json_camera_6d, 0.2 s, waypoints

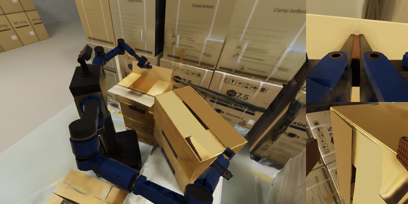R 292 237 588, 57 6 82, -52 80 31, 74. L -25 -419 1669, 32 -19 93, 94 21 -28, 0. Camera 1150, 0 -75 -66
{"right": {"position": [0.292, 0.237, 0.588], "rotation": [0.632, 0.600, -0.491, -0.520, 0.798, 0.305], "gripper": 0.074}, "left": {"position": [-0.025, -0.419, 1.669], "rotation": [0.142, -0.959, -0.247, 0.938, 0.210, -0.275], "gripper": 0.000}}

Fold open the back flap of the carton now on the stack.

{"right": {"position": [0.293, 0.236, 0.593], "rotation": [0.638, 0.597, -0.486, -0.519, 0.800, 0.301], "gripper": 0.075}, "left": {"position": [-0.027, -0.430, 1.657], "rotation": [0.134, -0.955, -0.264, 0.938, 0.208, -0.276], "gripper": 0.000}}
